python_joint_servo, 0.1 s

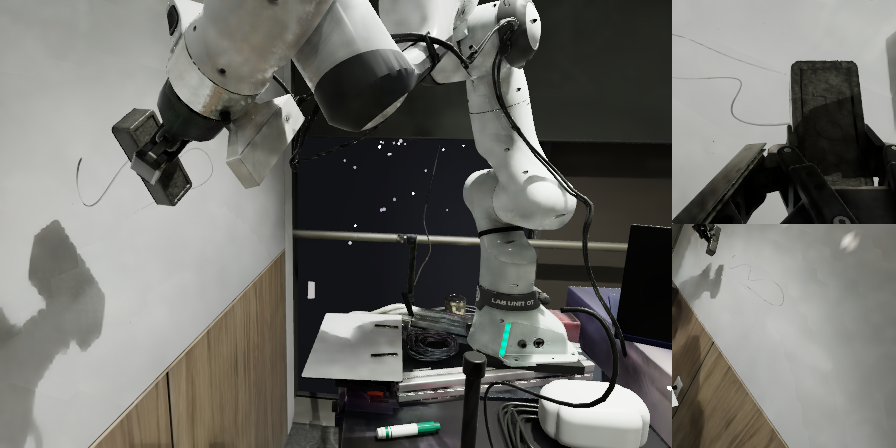R joints 28 18 30 -90 -69 92 68, 563 378 488, 68 -53 -51, 22 81 -54, 47. Camera 261 904 526, 12 -97 -21, -99 -12 0
arm.servo_j([0.490, 0.318, 0.524, -1.577, -1.202, 1.608, 1.184])
arm.gripper.move(0.047)

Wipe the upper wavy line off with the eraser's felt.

arm.servo_j([0.473, 0.185, 0.524, -1.793, -1.152, 1.598, 1.383])
arm.gripper.move(0.007)
